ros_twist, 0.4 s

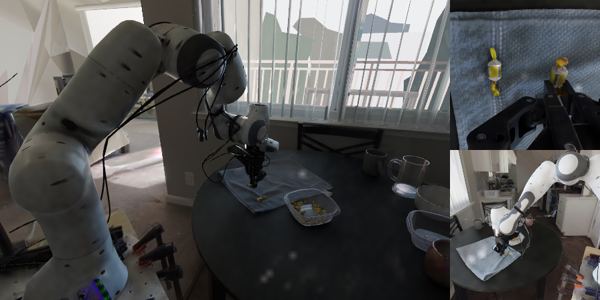R 627 146 45, -1 1 -100, 11 99 1, 14. Camera 35 -514 601, 51 75 -41, 82 -57 -1

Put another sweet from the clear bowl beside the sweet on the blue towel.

twist: {linear: {x: -0.004, y: 0.001, z: -0.017}, angular: {x: 0.00, y: 0.01, z: 0.02}}
gripper: {position: 0.000}
